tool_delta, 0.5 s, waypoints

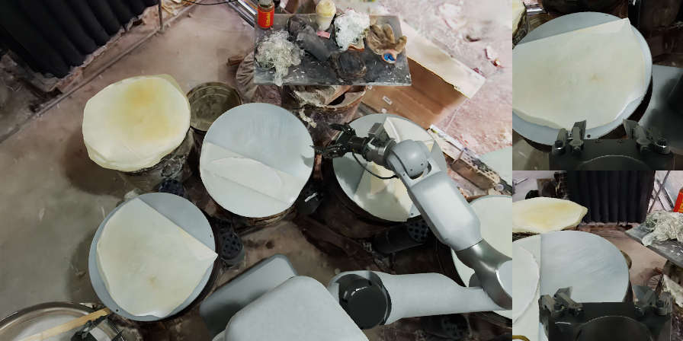R 203 978 467, -66 58 48, 60 1 80, 88. L -387 1008 -84, 28 83 48, 73 14 -67, 54. Camera 1899, 0 94 34, 100 0 0

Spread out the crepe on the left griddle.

L537555555463478552486
